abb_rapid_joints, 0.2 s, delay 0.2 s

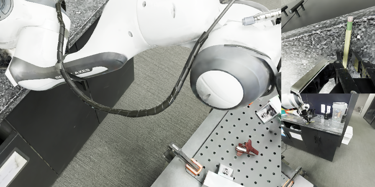R joints 9 68 20 -52 -36 133 42, 821 251 14, 32 -5 -94, 14 99 -1, 28. Camera 226 407 817, 30 -34 -89, -74 -67 0
MoveAbsJ [8.6,68.4,19.7,-51.7,-36.2,132.6,42.4], vmax, fine, tool0;
g_MoveTo 28.0;

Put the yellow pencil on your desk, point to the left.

MoveAbsJ [9.1,70.6,19.2,-49.6,-36.1,133.7,42.4], vmax, fine, tool0;
g_MoveTo 0.0;
